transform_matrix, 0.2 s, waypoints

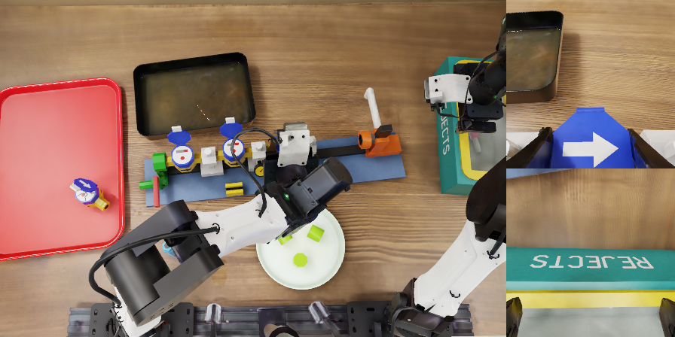R 401 -383 134, 9 0 -100, 100 -3 9, 90. L 341 -32 104, 87 10 -48, 11 -99 0, 44. Camera 24 35 906, 31 0 -95, -1 -100 0
right matrix: 0.025 0.996 0.086 0.401 1.000 -0.025 0.004 -0.383 0.006 0.086 -0.996 0.134; gripper: 0.090
left matrix: 0.482 0.111 0.869 0.341 0.050 -0.994 0.099 -0.032 0.875 -0.004 -0.485 0.104; gripper: 0.044

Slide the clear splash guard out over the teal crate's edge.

right matrix: 0.050 0.998 0.043 0.414 0.998 -0.048 -0.041 -0.395 -0.039 0.045 -0.998 0.132
left matrix: 0.482 0.111 0.869 0.340 0.050 -0.994 0.099 -0.032 0.875 -0.004 -0.485 0.104; gripper: 0.033
